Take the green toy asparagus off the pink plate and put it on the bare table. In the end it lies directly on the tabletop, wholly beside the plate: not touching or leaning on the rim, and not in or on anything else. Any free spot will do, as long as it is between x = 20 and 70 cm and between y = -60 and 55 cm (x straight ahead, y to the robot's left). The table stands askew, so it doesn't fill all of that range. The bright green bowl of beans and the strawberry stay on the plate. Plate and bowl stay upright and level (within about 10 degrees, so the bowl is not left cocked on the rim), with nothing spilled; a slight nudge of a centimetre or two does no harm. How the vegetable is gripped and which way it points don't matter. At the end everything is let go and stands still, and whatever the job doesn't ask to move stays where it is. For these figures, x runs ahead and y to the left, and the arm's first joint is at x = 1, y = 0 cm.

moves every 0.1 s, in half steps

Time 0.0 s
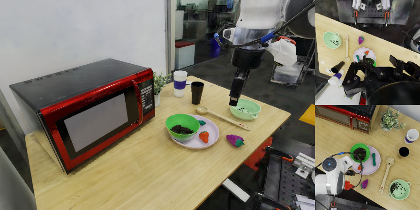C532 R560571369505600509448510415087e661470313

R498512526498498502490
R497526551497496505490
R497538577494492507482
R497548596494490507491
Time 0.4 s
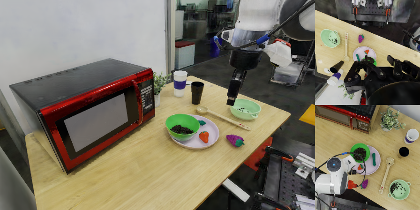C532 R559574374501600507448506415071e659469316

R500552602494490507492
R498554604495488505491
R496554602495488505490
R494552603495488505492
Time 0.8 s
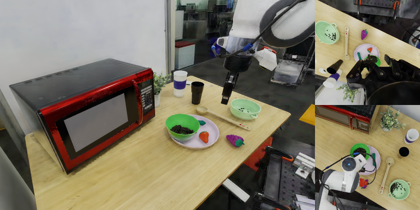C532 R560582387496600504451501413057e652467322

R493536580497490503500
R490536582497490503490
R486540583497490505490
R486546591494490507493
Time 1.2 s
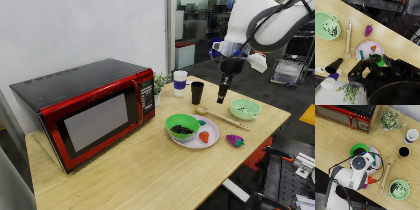C532 R559587397494600502455499411047e645465329

R488538575495492505500
R487542577495492505490
R484546581494490507490
R485552589494490509490
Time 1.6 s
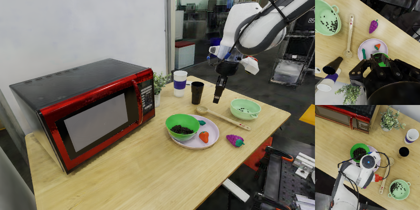C532 R559593406491600499458495409037e637466336

R488542575494492507500
R485550577495492505500
R481554576494490507500
R481558578496490507500
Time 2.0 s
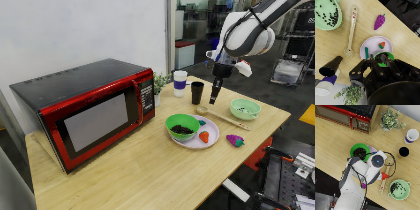C532 R558600415487599496462491408037e628467344

R485550568497492505500
R487548561499492506500
R487542550499494506500
R488538544499494506500
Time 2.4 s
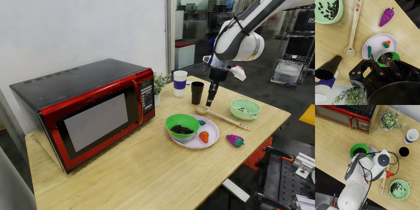C532 R557607421485599493464488407037e620470350

R491534541499494504500
R490528537499494504500
R491520531
R490516526
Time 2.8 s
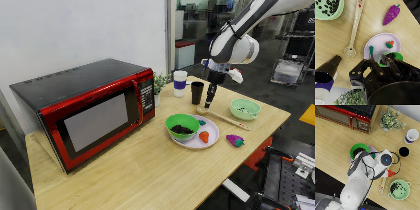C532 R556611424485599492466487407037e616472353

R491516523
R489518520501498504500
R490520518501496506500
R490518518499496506500
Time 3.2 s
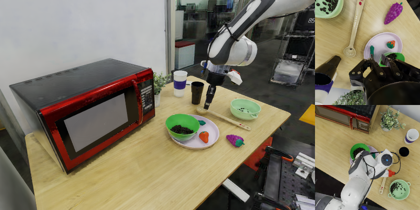C532 R556613425484598492467487407037e615473355

R492514519
R492508519
R490504516
R491502514
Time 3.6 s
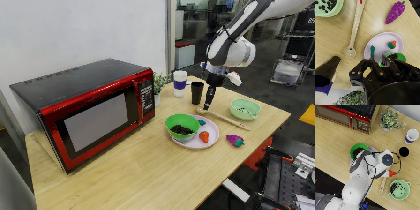C532 R556615425484598491467486407037e614474356

R491500512
R494500511
R498502508
R499502504
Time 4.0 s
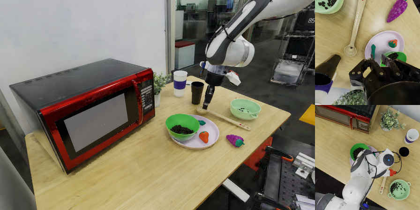C532 R555615427482598491468486406037e613474357

hold
hold
hold
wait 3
R492526500
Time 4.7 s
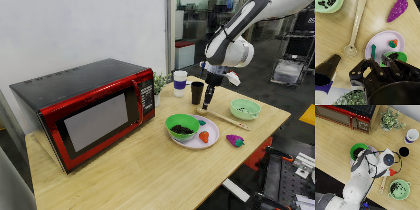C532 R555615427482598491468486406037e612475357

R482554500500498500500
R477578501502496498500
R479590504502494498500
R482586506
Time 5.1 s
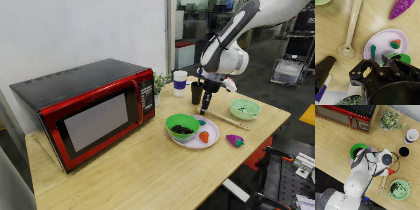C532 R552624425482598490470485406037e608478360

R488564510
R491548512
R492536510
R492530508
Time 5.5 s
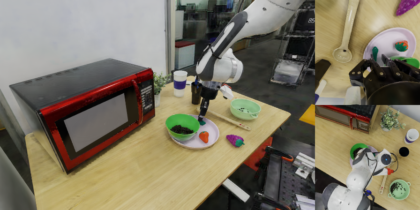C532 R551632425483598490471485406037e603483365

R494526507
R494524507
R496518507
R496516507
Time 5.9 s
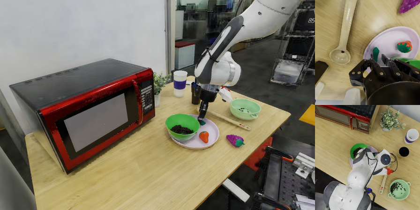C532 R550635425483598490471485406037e601485366

R496518507
R497520505
R497516505
R499510506
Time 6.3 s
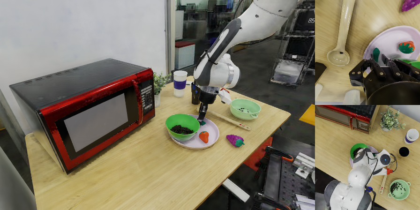C532 R550637425483598490471485406037e600486367

R498506508
R498502508
R500500508
R500500508
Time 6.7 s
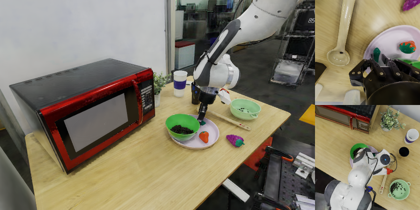C532 R549638425482598490471485406037e600486368

R501502506
hold
hold
hold
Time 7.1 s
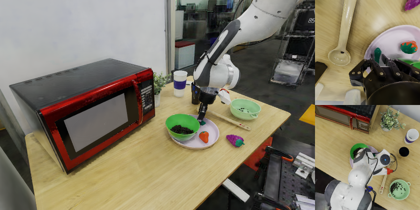C532 R550638426482598491471486405037e600486368

R500500500500500500463
R500498500500500500463
R500498500500500500465
R500498500500500500475
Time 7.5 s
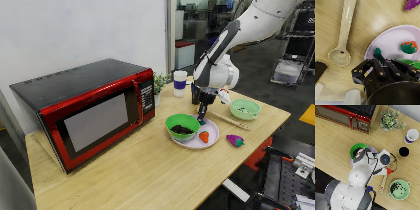C532 R549638426482598491471486405019e600486368

R505478497500500500481
R509458496500500500481
R523426491500500500481
R539398482
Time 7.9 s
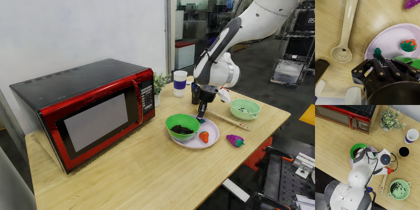C532 R549634428481598492471487405019e602484366

R563374455
R579360429
R567390429495502495490
R553414409495502495490
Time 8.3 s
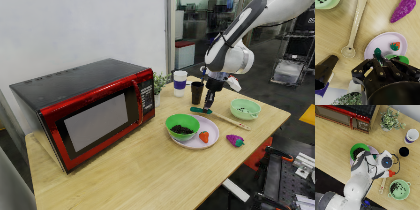C532 R556619425481598493472488405019e613475357

R541436396495502495490
R537450385495502495490
R531464406495502495490
R517470405497500495490
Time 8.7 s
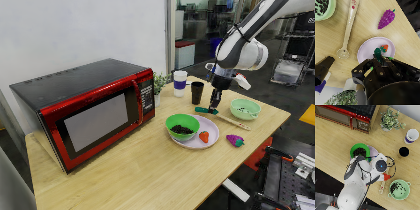C532 R558612413481598492472487405019e621470349

R503474402497496495490
R493478394497494495490
R495482413499496496490
R488486413499494496490
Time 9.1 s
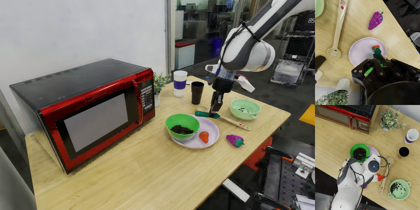C532 R555610401482598490476486404019e625468344

R484488415501494496490
R475492407501492496490
R484494425501494496490
R480496424503494497490
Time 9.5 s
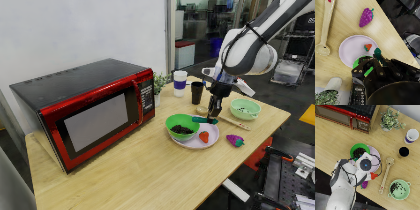C532 R550610391482598488481485403019e625467341

R476500423503492497490
R469502415503492497490
R479502430501494496490
R476508431500494498490
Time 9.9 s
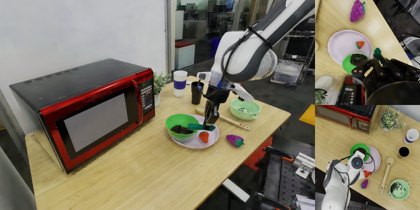C532 R544610380483598488487486402019e624467339

R472516430500494498490
R463524424500494498490
R471524436
R470540440499496496490
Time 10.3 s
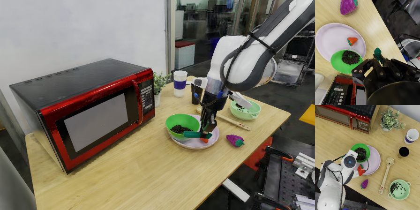C532 R538612371484598488493486401019e621468338

R468552448499496496490
R461566446498494498490
R468554460
R474566470
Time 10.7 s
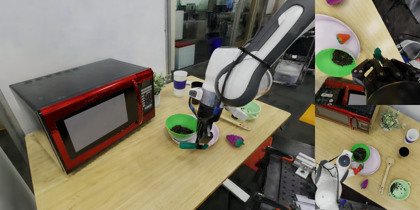C532 R534619364484598487495486401019e614470340

R482570482
R487572487
R490562490
R492556492
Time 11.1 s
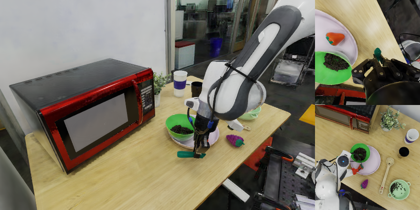C532 R532628362485598487496486401019e605474343

R493546496
R494538499
R498532500
R500528502
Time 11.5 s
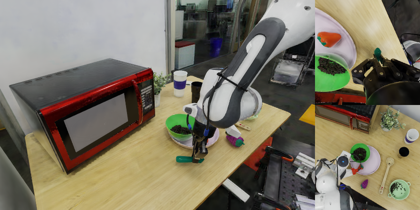C532 R532633361485598487496486401019e600477345

R500522502
R500520500
R500520500
R500522500
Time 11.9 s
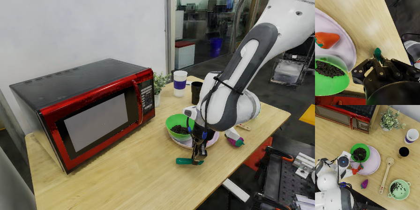C532 R531636361485598487496486401019e598479346

R500516500
R500512500
R500506500
hold
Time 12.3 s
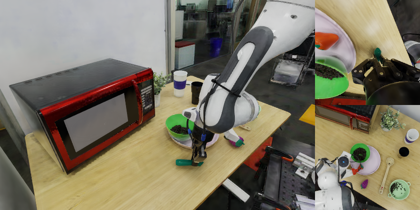C532 R531638361485598487496486401019e596480347

hold
R502502500500498498540
R502502500500498498540
R502500500500498498540
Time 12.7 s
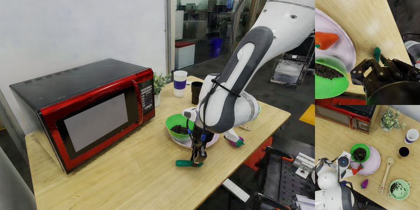C532 R531638361485598487496486401032e596480347

R502500500500498498532
R502482500500498498523
R502464500500498498513
R504430501
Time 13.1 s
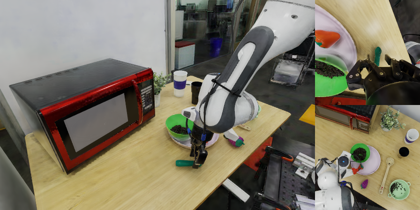C532 R531637362485598487498487401060e597479346

R507398497
R510386494
R519386490
R525418487
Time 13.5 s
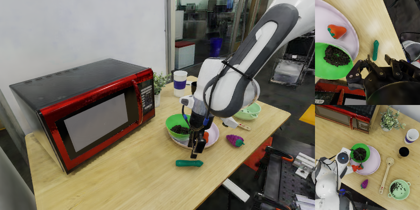C532 R528624364485598487498487401059e605474342

R530450486
R530476486499504496500
R527490488499504496500
R523494489499504496500
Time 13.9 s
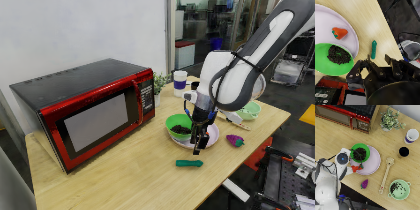C532 R530620363485598487498487401059e611471340

R517492489
R510490494
R505492497
R500494500
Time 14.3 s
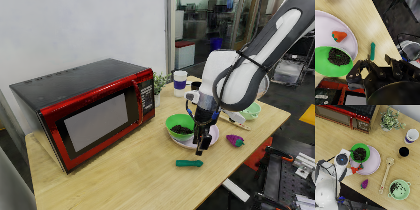C532 R532619362486598487496486401059e612470339

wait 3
R498504500
R498504500
R498504500
R498504500
R498504500
R498504500
R498504502
R498504502
hold
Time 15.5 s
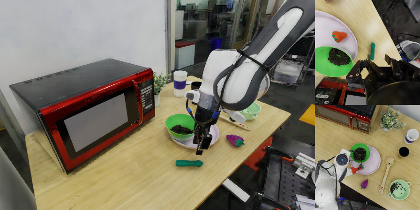C532 R532619362486598487496486401059e613470339

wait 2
R496500501
R496498501
R496498501
R498500502
hold
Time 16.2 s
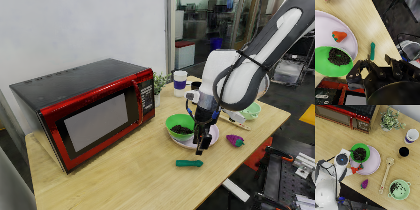C532 R532619362486598487496486401059e613470339

done
